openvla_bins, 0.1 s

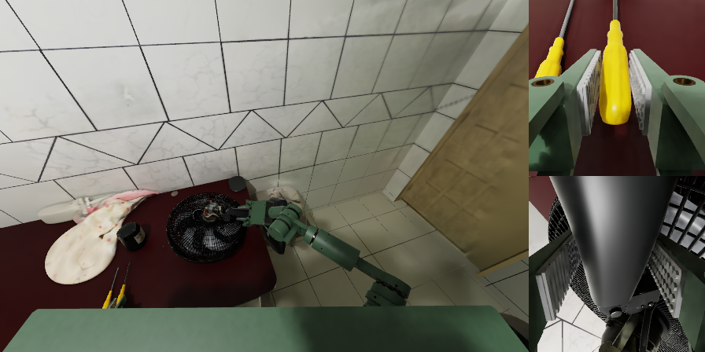R -114 177 854, -62 17 77, -9 95 -29, 47. L -548 475 676, -25 -11 96, 95 -22 23, 20. Base. Camera 846, 0 -73 -68

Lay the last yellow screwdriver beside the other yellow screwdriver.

128 128 128 128 128 128 6 128 129 129 128 128 128 0 128 128 128
